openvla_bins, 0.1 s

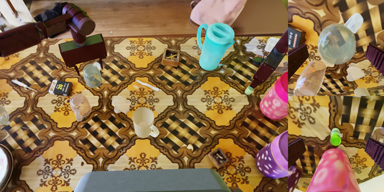R 464 -76 933, 0 49 87, 63 -67 38, 92. L -228 -115 976, -1 49 87, 94 -29 17, 91. Camera 898, 0 -49 -87

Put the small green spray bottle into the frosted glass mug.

128 128 128 128 128 128 255 128 125 123 128 128 128 255
